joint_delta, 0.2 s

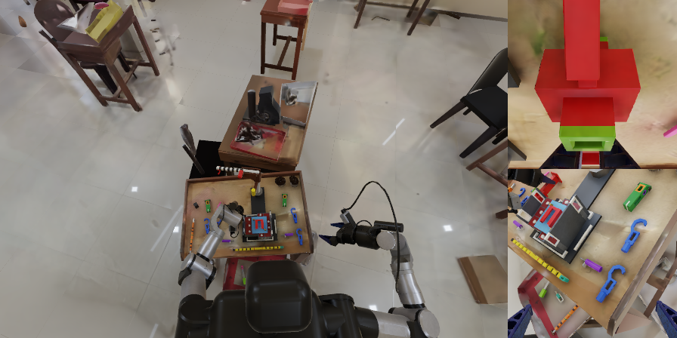R joints 8 -66 -19 -105 -110 70 -121, 341 -313 227, 41 66 -63, 57 -72 -39, 103. L joints -47 19 -27 -64 19 65 -122, 548 142 24, 42 -1 -91, 2 100 0, 15. Camera 51 19 1338, 50 -1 -87, -4 -100 -2

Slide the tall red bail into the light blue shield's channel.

L502501500496500501500485
